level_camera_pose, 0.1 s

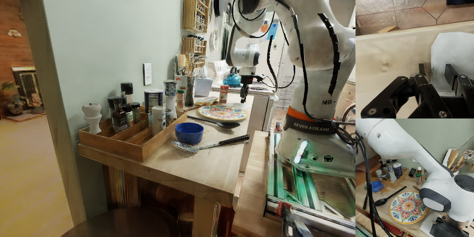R 444 280 1134, 0 100 0, -54 0 -84, 36. Camera 305, 1 34 94, 100 -3 0
R611570533500600500446500416036

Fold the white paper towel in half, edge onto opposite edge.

R611571533500600500446500416036
